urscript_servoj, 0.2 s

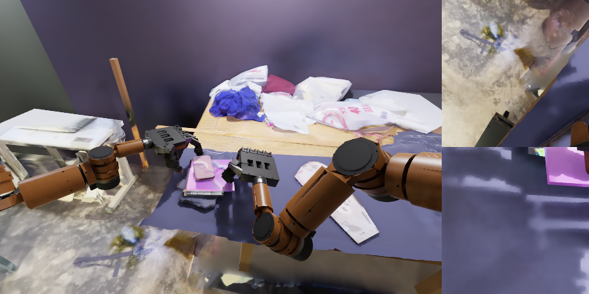R joints -26 96 138 67 5 -107 -25, 640 -61 49, 15 41 -90, -77 62 16, 61, tips -97 -73 150, -111 -133 151, -89 -154 147, -37 -90 43, -19 -109 35. L joints -131 -52 -45 73 -143 -7 -89, 713 156 51, -14 -10 -99, 95 -28 -11, 101, tips -95 63 158, -139 167 148, -117 189 142, -37 90 43, -18 109 35. Torso joints 611. Base. Camera 92 0 601, 80 0 -60, -1 -100 0
servoj([-0.4499, 1.6694, 2.4158, 1.1683, 0.0903, -1.8723, -0.4339]) # right
rq_move(151) # right
set_thumb([-0.097, -0.073, 0.150]) # right
set_index([-0.111, -0.133, 0.151]) # right
set_middle([-0.089, -0.154, 0.147]) # right
set_ring([-0.037, -0.090, 0.043]) # right
set_little([-0.019, -0.109, 0.035]) # right
servoj([-2.2811, -0.9145, -0.7827, 1.2748, -2.4894, -0.1281, -1.5602]) # left
rq_move(84) # left
set_thumb([-0.095, 0.063, 0.158]) # left
set_index([-0.139, 0.167, 0.148]) # left
set_middle([-0.117, 0.189, 0.142]) # left
set_ring([-0.037, 0.090, 0.043]) # left
set_little([-0.018, 0.109, 0.035]) # left
set_torso([0.611])
set_base([0.000, 0.000, 0.0000])

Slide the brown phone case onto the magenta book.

rq_move(152) # right
set_thumb([-0.096, -0.072, 0.150]) # right
set_index([-0.110, -0.132, 0.152]) # right
set_middle([-0.090, -0.154, 0.146]) # right
servoj([-2.2798, -0.9116, -0.7793, 1.2832, -2.4886, -0.1215, -1.5635]) # left
rq_move(85) # left
set_thumb([-0.094, 0.063, 0.157]) # left
set_ring([-0.037, 0.091, 0.043]) # left
set_base([0.000, 0.000, 0.0001])
